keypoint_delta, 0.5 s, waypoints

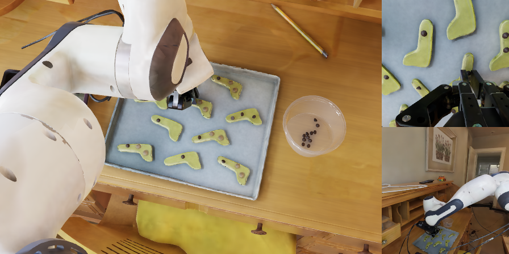R 3 810 380, 20 98 -5, 24 0 97, 6. Camera 843, 0 93 36, 100 0 0

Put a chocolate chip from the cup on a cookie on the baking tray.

R497501504501501508498501495
